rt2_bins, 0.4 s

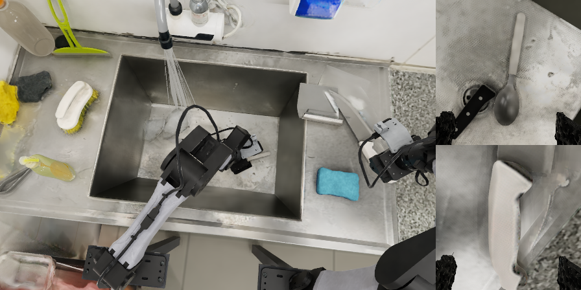R 332 -415 448, 16 -6 -99, 55 -82 14, 76. L 378 -62 136, 24 -36 -90, -86 -51 -3, 75. Camera 142 0 1153, 25 3 -97, 11 -99 0

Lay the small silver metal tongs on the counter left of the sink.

0 128 128 128 128 128 128 49 142 109 98 126 123 123 48
